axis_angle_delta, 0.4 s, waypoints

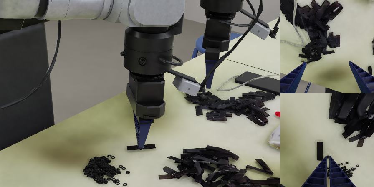R 316 37 29, 1 0 -100, 82 -58 1, 7. L 314 276 94, 0 0 -100, 49 -87 0, 103. Camera 829 -537 525, -60 66 -45, 74 67 0

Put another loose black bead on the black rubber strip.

right position: -0.7 0.9 0.0; rotation: 0.72 -0.38 0.58 0.2; gripper: 0.5
left position: 0.0 0.0 0.0; rotation: 0.55 -0.01 -0.84 0.1; gripper: 10.3
